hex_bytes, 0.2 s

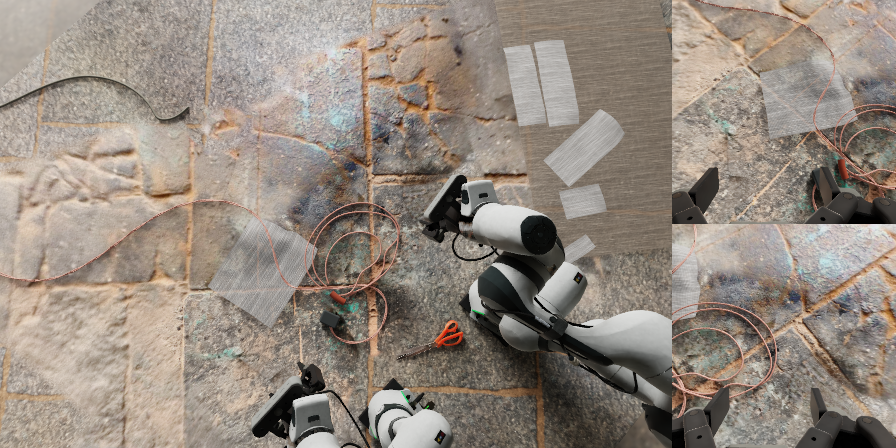R 252 983 166, -30 91 28, 59 -5 80, 75. L -109 926 -235, -34 87 35, 69 -2 73, 89. Camera 1329, 0 99 13, 100 0 0

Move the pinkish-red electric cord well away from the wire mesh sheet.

81A72A89E8157B87A6293800800800800800800006
